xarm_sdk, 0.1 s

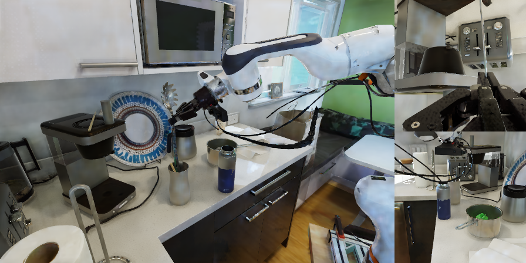R 686 0 343, 62 60 -51, -69 73 1, 5. Camera 324 543 550, 41 -84 -36, -90 -43 -1
arm.set_servo_cartesian([686.3, -0.1, 342.5, 178.5, 59.1, -137.8])
arm.set_gripper_position(51)

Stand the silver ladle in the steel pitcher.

arm.set_servo_cartesian([692.3, -3.2, 300.6, 176.5, 59.0, -140.1])
arm.set_gripper_position(0)
